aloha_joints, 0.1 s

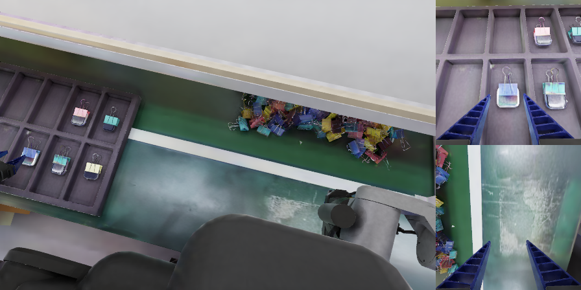R joints -57 -73 66 -143 -57 87 81, 251 -223 143, 17 -16 -97, -98 -9 -16, 60. L joints 6 88 -64 -55 -131 45 -140, 214 667 76, 71 1 -71, 2 -100 0, 56. Camera 130 26 876, 31 8 -95, 25 -97 0
[0.107, 1.533, -1.114, -0.962, -2.291, 0.792, -2.445, 0.54, -0.994, -1.280, 1.148, -2.493, -0.996, 1.510, 1.408, 0.58]

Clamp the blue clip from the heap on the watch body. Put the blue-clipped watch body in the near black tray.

[0.132, 1.579, -1.107, -1.015, -2.267, 0.790, -2.433, 0.53, -0.994, -1.280, 1.148, -2.493, -0.996, 1.510, 1.408, 0.58]
